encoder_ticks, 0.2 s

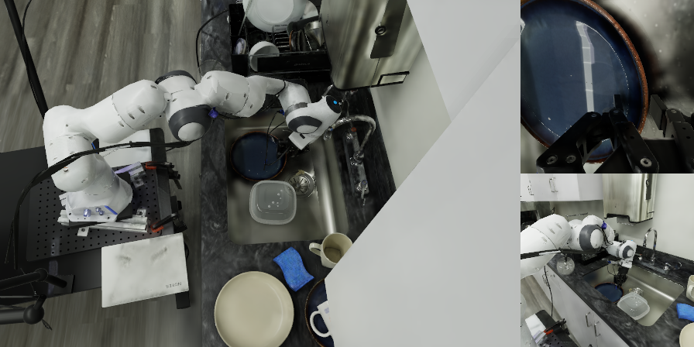R joints 10 68 -6 -61 11 104 97, 637 85 -127, -42 4 -90, 90 -11 -43, 36. Camera 394 -605 1152, 10 44 -89, 98 -20 1
2158,2816,1978,1350,2169,3229,3152,36

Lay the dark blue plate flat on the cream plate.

2154,2843,1981,1391,2174,3220,3158,0
